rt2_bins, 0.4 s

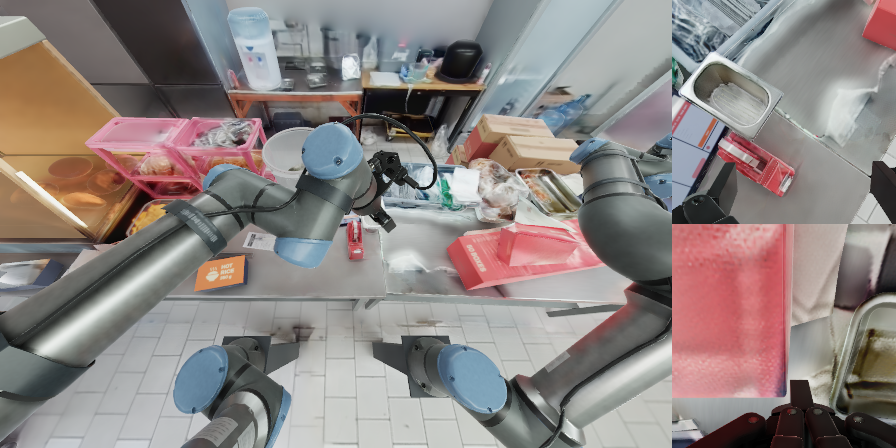R 504 -1026 170, -4 -33 -94, 99 13 -9, 0. L 368 -108 337, 28 -39 -88, -82 -58 0, 88. Camera 76 1 768, 52 0 -86, 0 -100 0

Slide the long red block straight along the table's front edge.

0 133 129 127 126 129 128 255 128 128 128 128 128 128 0
